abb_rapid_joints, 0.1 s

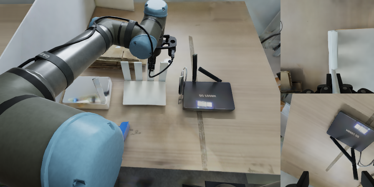R joints -72 -52 -114 -75 81 165, 369 -366 416, 48 1 -88, -45 86 -24, 81. L joints -105 -110 -92 -71 92 76, 548 28 157, -3 1 -100, -100 1 3, 9. Camera 78 20 791, 46 7 -89, 7 -100 -4
T_ROB_R: MoveAbsJ [-72.1,-51.8,-113.8,-75.1,81.4,165.2], vmax, fine, tool0;
T_ROB_R: g_MoveTo 81.3;
T_ROB_L: MoveAbsJ [-104.7,-109.6,-91.5,-70.5,91.5,75.7], vmax, fine, tool0;
T_ROB_L: g_MoveTo 8.6;

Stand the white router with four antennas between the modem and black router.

T_ROB_R: g_MoveTo 81.7;
T_ROB_L: MoveAbsJ [-104.7,-110.0,-92.2,-69.5,91.5,75.8], vmax, fine, tool0;
T_ROB_L: g_MoveTo 0.0;
